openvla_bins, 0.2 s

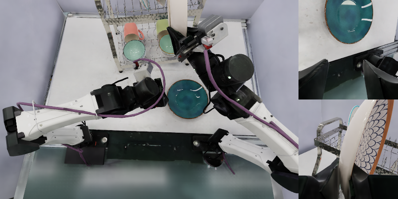R 65 -193 437, -57 -82 -3, 82 -57 3, 11. L 41 -1 641, 53 -23 82, 82 -11 -56, 60. Camera 827, 0 -30 -95

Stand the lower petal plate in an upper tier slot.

132 111 121 129 120 127 0 145 135 134 130 137 119 166
